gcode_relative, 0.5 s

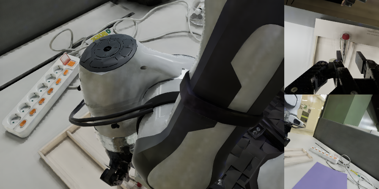R 282 214 81, -4 -1 -100, -20 98 0, 31. Camera 114 350 608, 44 -46 -77, -73 -69 0

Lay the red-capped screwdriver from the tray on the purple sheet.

G91 G1 X-15.0 Y-3.2 Z-32.2 A0.0 B0.0 C0.0 S31.1
